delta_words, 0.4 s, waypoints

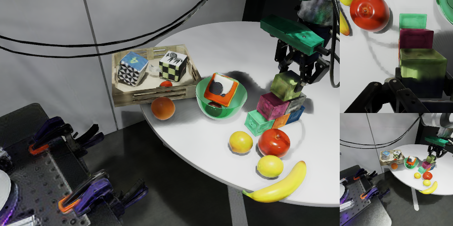R 311 367 483, -1 100 -1, -40 0 92, 52. Camera 519, -1 70 71, 100 1 0

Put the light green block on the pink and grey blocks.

R right 1 down 5 away 1 tipaway 0 open 20
